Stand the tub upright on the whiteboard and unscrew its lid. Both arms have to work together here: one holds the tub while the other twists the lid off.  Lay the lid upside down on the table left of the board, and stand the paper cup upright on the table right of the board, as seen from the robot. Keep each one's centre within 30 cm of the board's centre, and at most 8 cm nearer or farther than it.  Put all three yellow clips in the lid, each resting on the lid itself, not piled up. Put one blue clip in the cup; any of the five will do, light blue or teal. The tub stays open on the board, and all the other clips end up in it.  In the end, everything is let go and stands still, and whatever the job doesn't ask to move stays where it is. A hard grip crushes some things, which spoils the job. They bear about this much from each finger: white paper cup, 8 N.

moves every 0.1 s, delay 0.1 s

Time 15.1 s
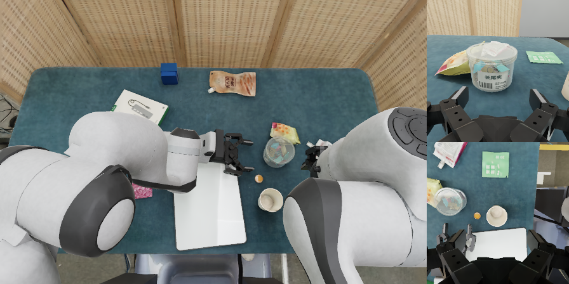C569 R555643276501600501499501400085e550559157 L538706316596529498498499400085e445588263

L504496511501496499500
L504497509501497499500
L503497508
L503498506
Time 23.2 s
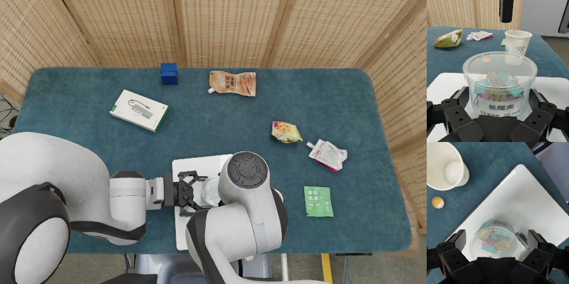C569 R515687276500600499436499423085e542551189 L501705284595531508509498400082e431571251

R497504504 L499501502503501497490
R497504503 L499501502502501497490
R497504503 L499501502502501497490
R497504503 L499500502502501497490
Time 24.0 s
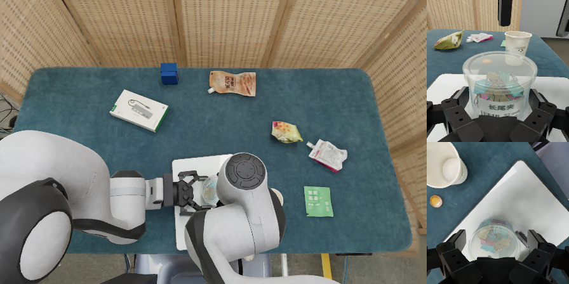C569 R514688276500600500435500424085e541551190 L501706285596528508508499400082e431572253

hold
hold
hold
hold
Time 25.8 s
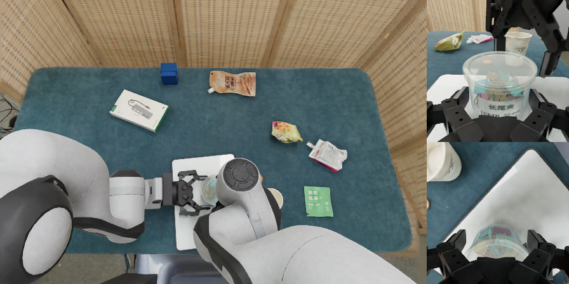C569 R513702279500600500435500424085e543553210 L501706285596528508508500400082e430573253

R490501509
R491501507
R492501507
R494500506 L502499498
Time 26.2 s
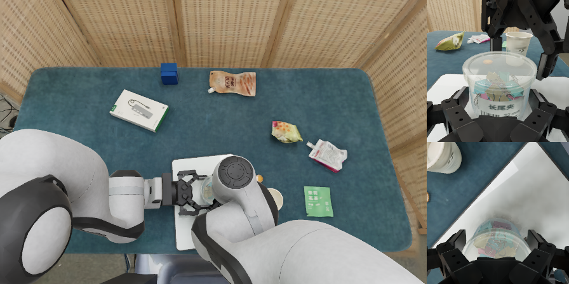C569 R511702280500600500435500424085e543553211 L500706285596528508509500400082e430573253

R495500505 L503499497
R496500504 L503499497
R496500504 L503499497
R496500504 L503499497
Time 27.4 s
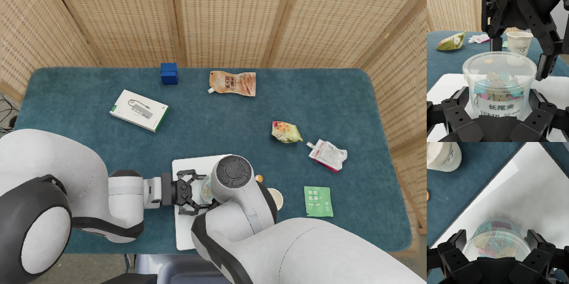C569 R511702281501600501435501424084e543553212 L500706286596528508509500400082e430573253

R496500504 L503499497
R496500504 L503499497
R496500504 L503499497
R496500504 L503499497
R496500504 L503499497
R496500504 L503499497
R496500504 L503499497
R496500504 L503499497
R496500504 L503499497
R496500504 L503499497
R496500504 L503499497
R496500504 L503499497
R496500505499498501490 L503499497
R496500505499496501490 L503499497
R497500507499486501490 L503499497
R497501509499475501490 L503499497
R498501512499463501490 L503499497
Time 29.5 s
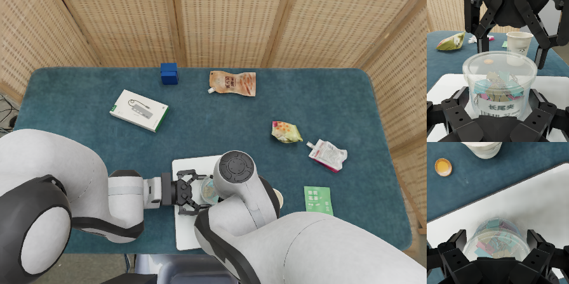C569 R513702285501600502482502402083e544554214 L500706286596528508509500400082e430573253

R492503512498449501490 L503499497
R490504511498449501490 L503499497
R489504510498448500490 L504499498
R488504509497449500490 L503499499
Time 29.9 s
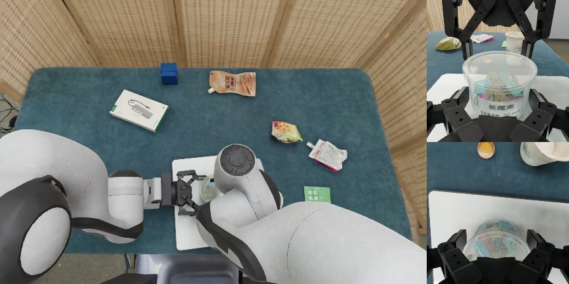C569 R513702289501600502531502405083e545554217 L500706285596528508508500400082e430573253

R487504508497450500490 L503499499
R487504505497458500490 L503499500
R488504503497467500490 L503499501
R490504500497479500490 L503499501
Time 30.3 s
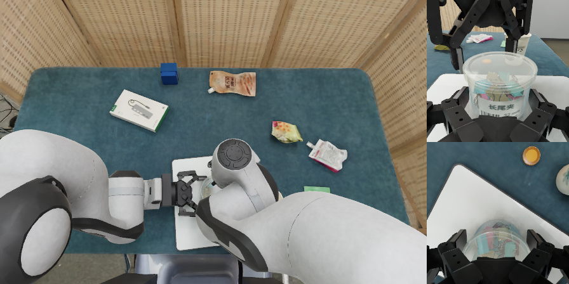C569 R511702292501600502568501427083e545555220 L500706285596528507508500400082e430573253

R492504498497487500490 L502499501
R494504498497492500490 L502499501
R496503499497495500490 L502499501
R501503504497496501514 L502499501
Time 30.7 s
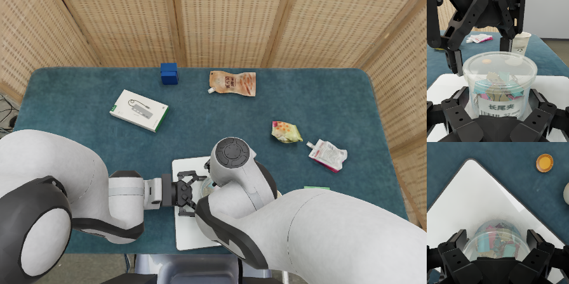C569 R510702292501600503574501433083e546556221 L500706285596528507508500400082e430573253

R505502509497497501500 L502499501
R508501513497498501500 L502499501500500500514
R511501516497498500500 L500500501
R508501511497498500500 L490500503
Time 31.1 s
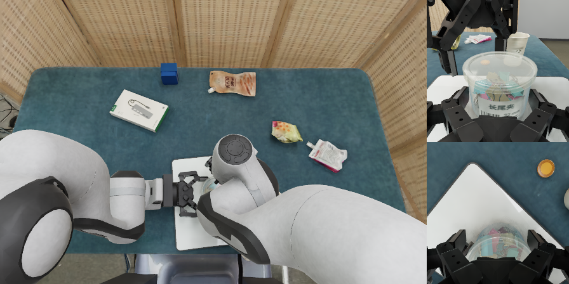C569 R512702295500600503575502434085e547556222 L502706283596528506506500400085e431573253

R506501506497498499500 L480501504
R506501501497498499500 L464501503
R507501499497498499500 L451501502
R507501498497498498500 L443495501499497500500
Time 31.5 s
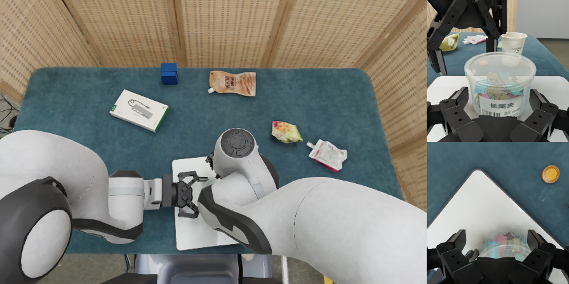C569 R512702297499600502575502434085e547557224 L498705283596528505505501400085e429572252

R508501498497498498500 L440490500499497500500
R506500499498498499500 L452486500499497500500
R503500500 L464485500499497500500
L478488499499497501500
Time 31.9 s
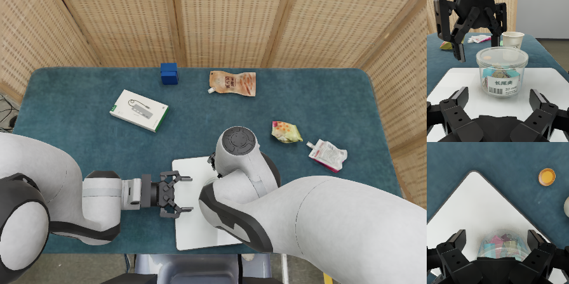C569 R514702297500600500576500435085e548557224 L485702283596527506506501400085e424570250

L486493499
R498500499 L489497499
R498500499 L490501500
L490502500
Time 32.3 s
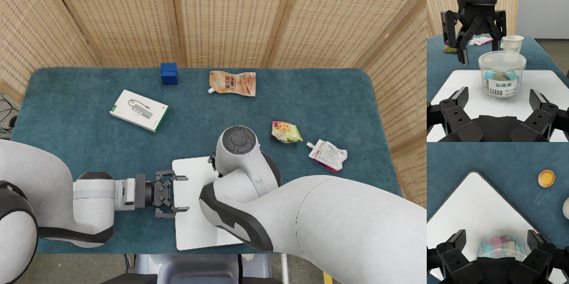C569 R514702297500600500577500436085e548557224 L484700283596527507507502400085e423568247

L490503501
L490503501
L492502501
L495501501
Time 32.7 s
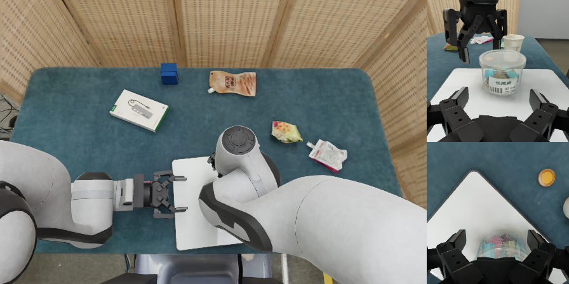C569 R514702297500600500576500435085e547557224 L482701283596528508508500400085e423568247

L498501501
hold
hold
hold
R500500499 L501500500495499500460
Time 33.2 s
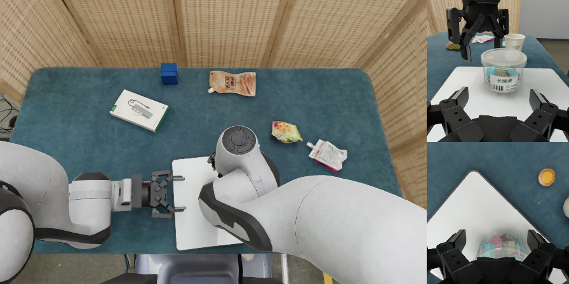C569 R513702297500600500576500435085e547557224 L481701283596528508508500400085e422568247

R501500498 L502499500491498500460
R504500494500504500500 L503496499474493501460
R507500491500509500500 L504494498459488501465
R511500486500520499500 L505491497445483502474
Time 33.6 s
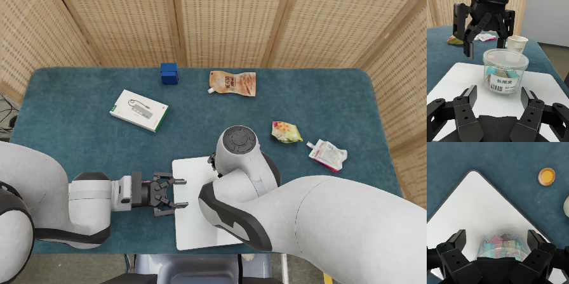C569 R514702296499600499575500434085e547557224 L481700283596528508515478404053e423566245

R514499482501531499500 L506490496437479504484
R514497479502540498500 L509490495432476504493
R514495478503545498500 L511490496430474505500
R511493478504545498500 L519494497434474503500
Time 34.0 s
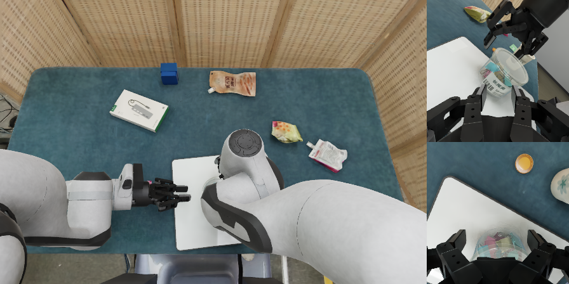C569 R517704291499600496548497412085e547556222 L482697283594535506531427439036e425563240

R508493479504543498500 L526499499438474502500
R504493483504533498500 L531503500452479502500
R501494487504523498500 L532506501466484501500
R499495492504514499500 L528506502480490501500
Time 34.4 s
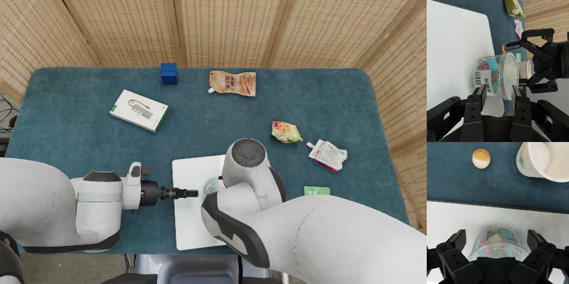C569 R518703286500600496515496401085e546555218 L489696282592539506539408493036e428560236

R499496496504509499500 L524506504490494502500
R501496498504506500500 L517505505495496502500
R502496498504504500500 L513504506498497502500
R502497498504503499500 L509501506
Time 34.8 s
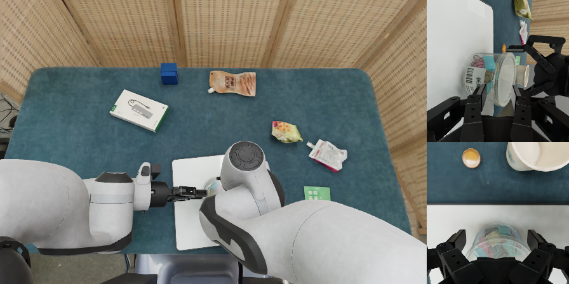C569 R517703286499600497510497401085e545554216 L494696282592539506539408503036e431560236

R503497498504502499500 L506498506
R503497498504502499500 L505494505
R503497498503502499500 L505490505
R502497498 L506486504
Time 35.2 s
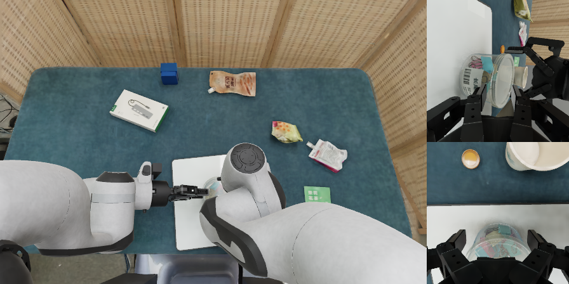C569 R517703285499600499508499400085e545554215 L495694283592539506539408503036e431559234

R501498499 L506485502
L506485499
L505486498
L505490497500500503484
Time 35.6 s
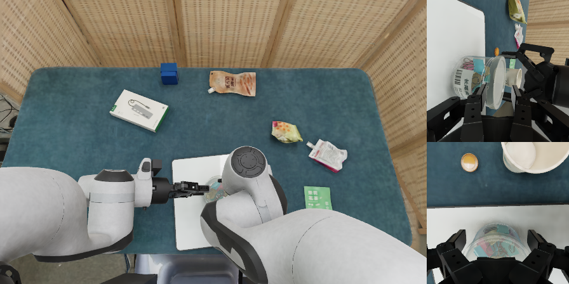C569 R518702285500600500507500400085e545554214 L496689284592538507538408503036e431558230

L504494497500500503484
L507500497500500503488
L510506497
L511509498
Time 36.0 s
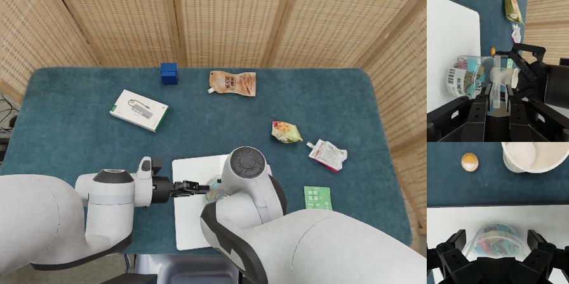C569 R518702285500600500508500400085e544553213 L496687283592539507539408503020e431556227

L512510499
L511510501
L509510502
L507509502
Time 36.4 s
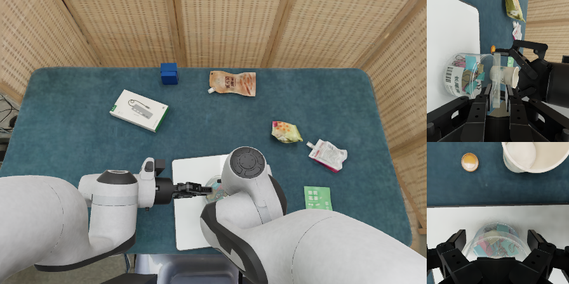C569 R518702285500600500508500400085e544553213 L498688282592540506539408503020e432556227

L506509503
L506509503500499501480
L506508504500499501480
L506507503500499501484
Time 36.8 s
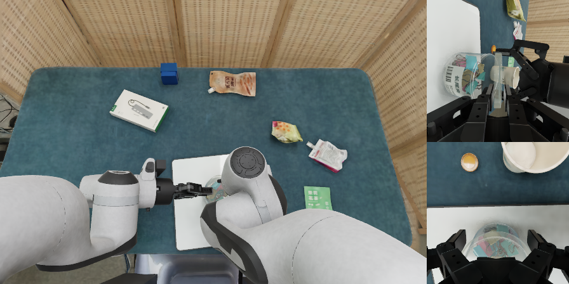C569 R518702285500600500507500400085e545554214 L499689282591540506540408504011e432557227

R498500501 L505506503501500501490
R497500501 L503505503501500501490
R495499501 L501504503501500501490
R495499501 L501504502
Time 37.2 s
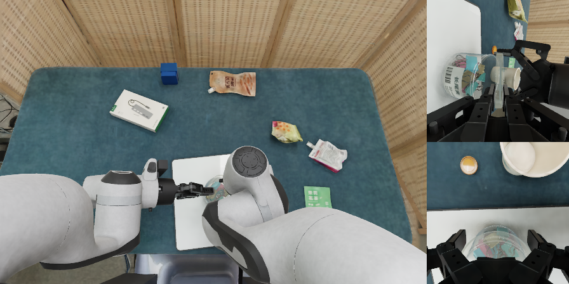C569 R519702285500600500507500400085e545554214 L499689283591540507540408505011e433557228

R495499501 L501504502
R495499500 L501503502
R495499500 L501503502
R495499500 L501503502
R495499500 L501503502
R495499500 L501503502
R495499500 L501503502
R495499500 L501503502
R495499500 L501503502
R495499500 L501503502
R495499500 L501503502
R496499500 L501503502
R496499500 L501503502
R498497500 L501502502
R500495500 L501502502501501500490
R506486501 L501499502501501498490
R511476501 L501495502502501496490
R521460500 L501490501502501492490
R530445499 L500485500502500489490
R545435495 L492482498497500487490
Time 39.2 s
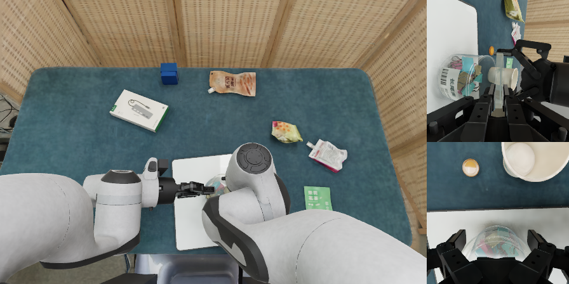C569 R521698286499600499507499400085e544553208 L501687283593537506537407504011e432557229

R558431489 L484480497493499487490
R572437480 L468477492483499488490
R580445472 L456475486472500490490
R585451467 L444475481459498493490
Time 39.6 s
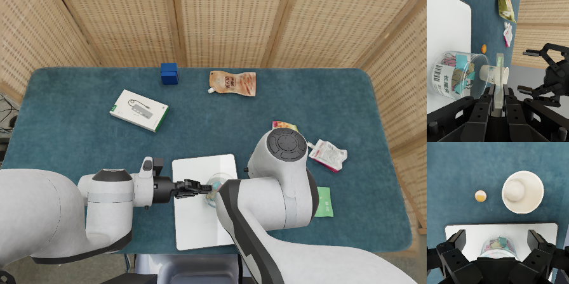C569 R538680287502600500508500400085e543551189 L496684283596529504528405516011e429557229

R586455465500501502500 L438475478450496497490
R586457465 L437477476441492501490
R586457466 L439478474435489504490
R584458466500500501500 L442482473431486507490
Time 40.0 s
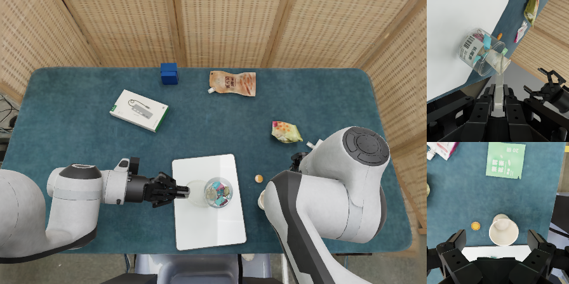C569 R564667280501600500506500400085e542553175 L478681280596529495525428565011e424556227

R582458467 L443487471428484510490
R580457469 L446489471427481510490
R579457470499500502500 L448490471426479511490
R575459472 L454495473426477512490
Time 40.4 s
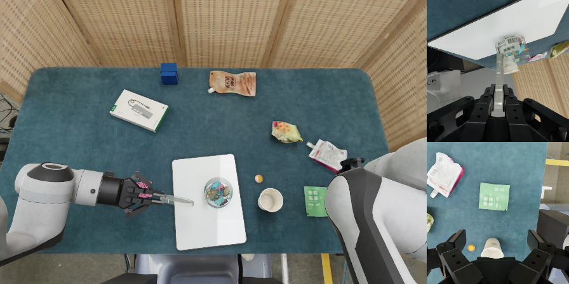C569 R590655274502600501504501400085e541555169 L461681275593537490514491599011e420555223

R572461473 L459500475426475513490
R558469477498499503500 L468508478426472513490
R546476481498499503500 L475515481427470514490
R528487486497499503500 L479523484430470514490
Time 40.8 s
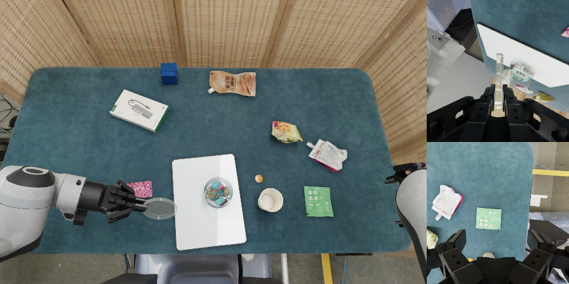C569 R610644268503600502503502400085e542554170 L451684271590542488483559579010e418555223

R515494489497498503500 L482529484434470514490
R505498491497498503500 L485530485445475511490
R501499491498498503500 L487530485454479509490
R500499490498498503500 L491528488469487505490
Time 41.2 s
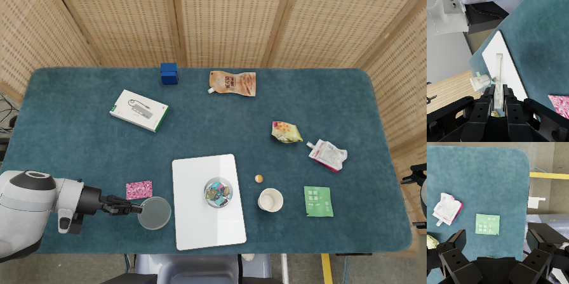C569 R614643268503600501503501400085e543554172 L447694269587547488457586526010e416557228

R500499489498498503500 L494526491480492503490
R500498489498498503500 L496524494488496501490
R501498491499499503500 L497522496493497500490
R501498494 L497519497495498499490
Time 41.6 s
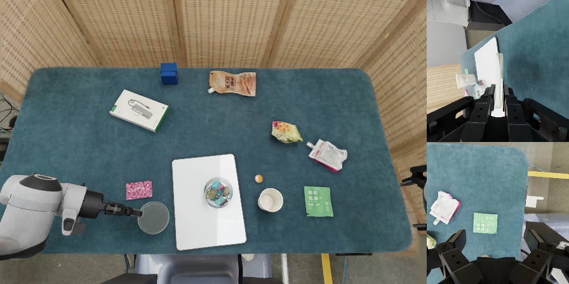C569 R614643266501600499504499400085e543554172 L446702267587548487453588510010e415561235

R500499497 L496517498497499499490
R498500499 L495513498498500498514
R498500500 L495512498499500499513
R498500500 L495510497500500499513
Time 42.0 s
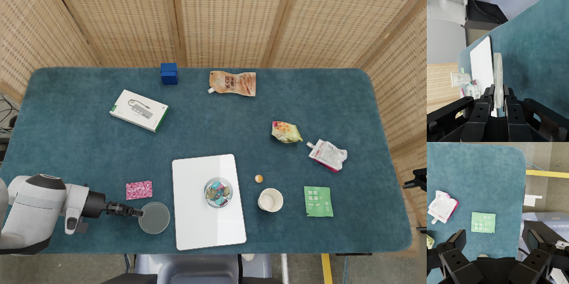C569 R614643265500600499504499400085e543554172 L445706268587548486452588507020e414564240

R498500500 L496506496
R498500500 L498502496
R498500500 L498499496
R498500500 L498498497
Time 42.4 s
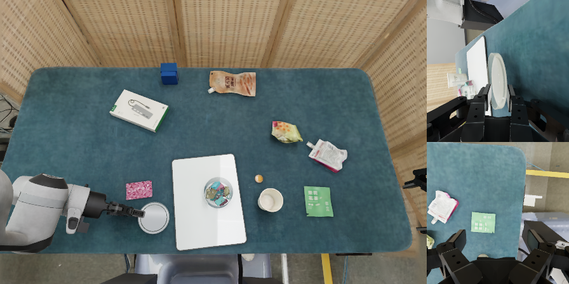C569 R614643265500600499504499400085e543554172 L444708268586548486452588507024e413565242

R498500500 L498497497
R498500500 L499497497
R498500500 L500497497
R498500500 L501496497
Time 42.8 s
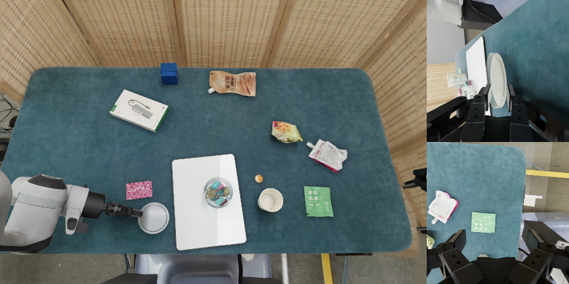C569 R614643265500600499504499400085e543554171 L443709268586549486452587508024e413565242

R498501500 L502496497
R498501500 L502497497
R498501500 L501498498
L501498499
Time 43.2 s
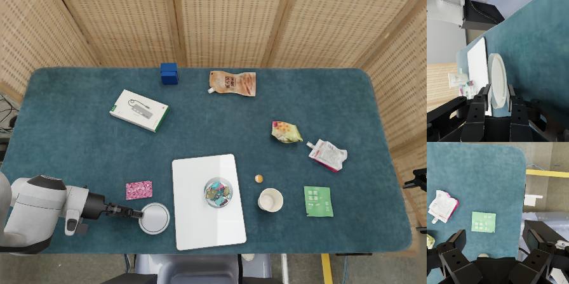C569 R614643265500600500504500400085e543554171 L444708267587547486453588508024e413565242

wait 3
L499499500
L498499500
L494499501
L490499502
L484498503
L479497504501502499500
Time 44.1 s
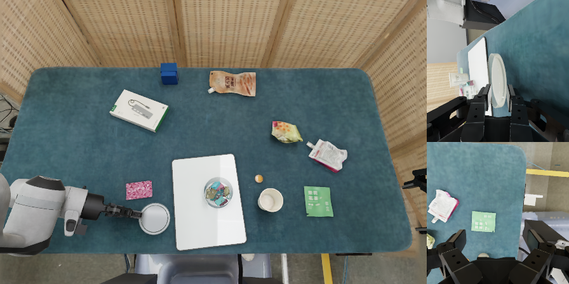C569 R613643265500600500504500400085e543554171 L442708267587547487453588507024e412565242

L477490505505504499500
L477485505509506498500
L483476505519511497500
L490469505527515496500
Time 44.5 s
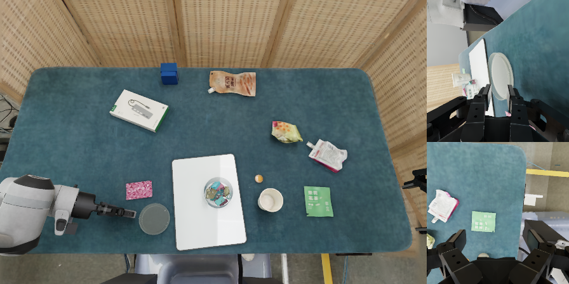C569 R613643265500600500504500400085e543554171 L437705268588546487456588517024e411564240

L501467506540519494500
L510468506550523493500
L520474504560526492500
L528479504567527492500
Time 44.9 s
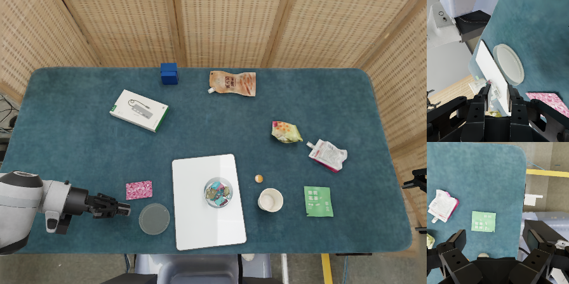C569 R613643265500600500504500400085e543554171 L437696271589545489472572563024e412561233

L533482506571527492500
L534485507574527493500
L534486508577526495500
L533487508579526496500
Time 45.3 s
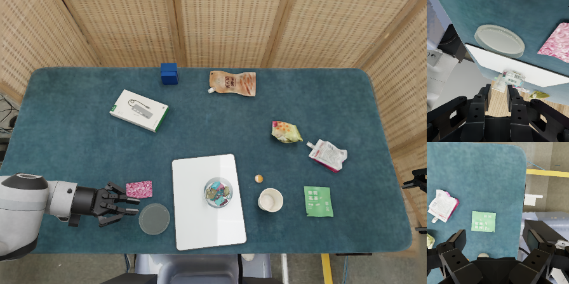C569 R613643265500600500504500400085e543554171 L447691273591540495499513599024e414558228

L534489508581526499500
L535490508583526501500
L538496509585527502540
L540502509588527504540
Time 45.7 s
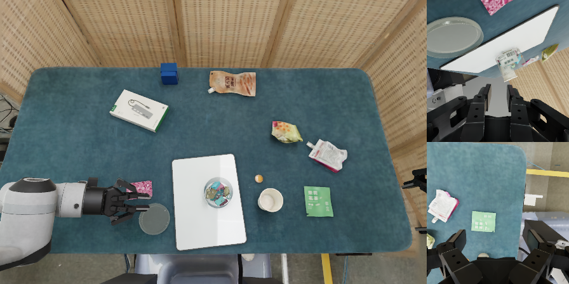C569 R613643265500600500504500400085e543554171 L456687275594535503519443580028e417556226

L544512510590529505540
L548520510593531506540
L551528511597532506540e509515538
L555535512600533506531e508522549
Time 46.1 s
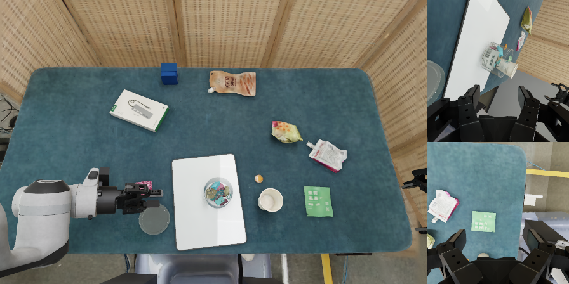C569 R613643265500600500504500400085e543554171 L465686277594532507530407519063e419556227

L557540513604534507522e508527557
L558544515608535507513e508533563
L555545516608534507500e508535563
L551546516608534508500e507537562
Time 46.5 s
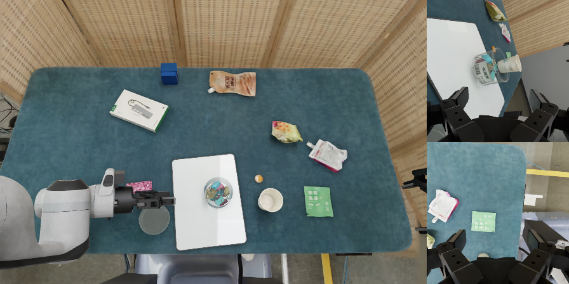C569 R613643265500600500504500400085e543554171 L475691279595529508529418451085e421560234

L543544513598530508500e506535556
L535541511589527507500e505533550
L527536509571521507500e504528541
L520531507554516506500e503523532
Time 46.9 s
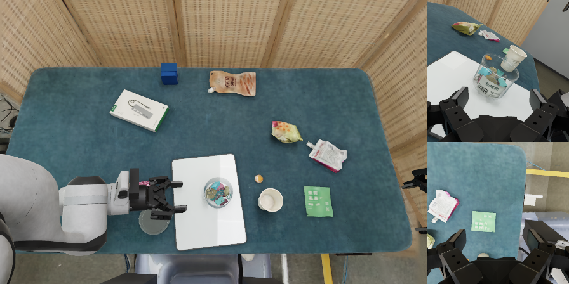C569 R613643265500600500504500400085e543554171 L483696281596526508516470406085e422565243

L514525505534511505500
L508519504517506504500
L505514504507503504500
L504511504503501503500
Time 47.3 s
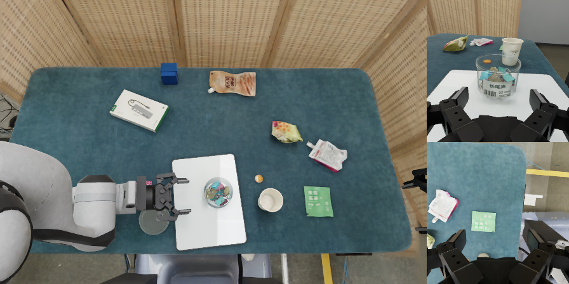C569 R613643265500600500504500400085e543554171 L485700281596525508509499400085e422568248

L504510503501501503500
L504510502500501503500
L504509501
L504507501
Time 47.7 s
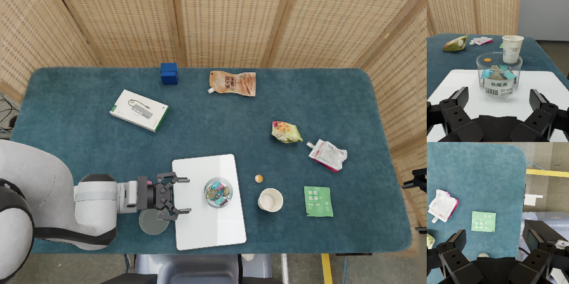C569 R613643265500600500504500400085e543554171 L485702282596527508508500400085e422569248

L502504500
hold
hold
hold
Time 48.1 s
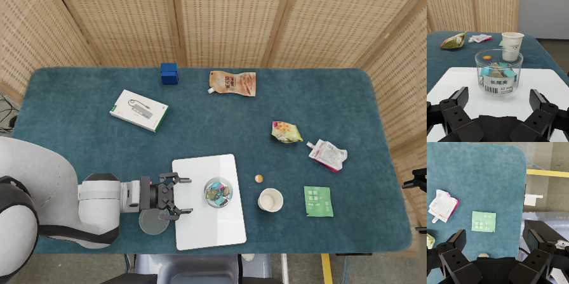C569 R613643265500600500504500400085e543554171 L486703282596528507507500400085e422569249

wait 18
L501500499
L502501499
L506505500
L510509501
L518512502
L525516503
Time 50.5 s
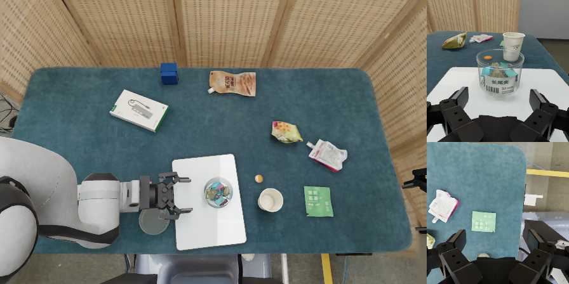C569 R613643265500600500504500400085e543554171 L486703282596528508508500400085e423570250

L532516503
L535516504
L534513505
L532511505
